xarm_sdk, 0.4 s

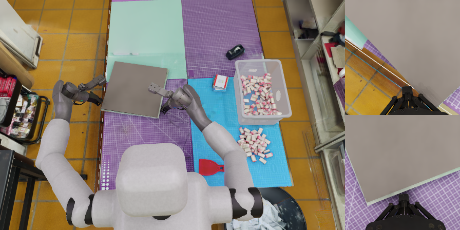R 509 9 14, 23 38 -90, 86 -51 1, 0. L 571 336 12, 28 -33 -90, -77 -64 -1, 0. Camera -47 -38 1233, 39 0 -92, -4 -100 -2
right.set_servo_cartesian([509.1, 8.7, 13.9, 179.7, -26.2, 59.4])
right.set_gripper_position(0)
left.set_servo_cartesian([570.8, 335.7, 11.6, -179.6, -25.8, -50.7])
left.set_gripper_position(0)

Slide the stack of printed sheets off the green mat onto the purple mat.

right.set_servo_cartesian([488.9, -18.2, 22.9, 180.3, -28.0, 63.8])
left.set_servo_cartesian([526.8, 266.6, 15.2, -181.5, -28.2, -56.7])
